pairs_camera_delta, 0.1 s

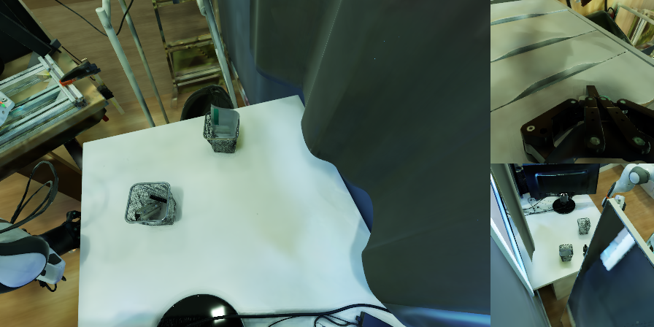R -455 179 720, 31 -21 93, -28 -95 -12, 0. Camera 628, 1 -45 -89

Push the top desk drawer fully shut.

position x=+13 y=+3 z=+11 rotation rx=-0.3 ry=+0.1 rz=+1.5 grip=-1
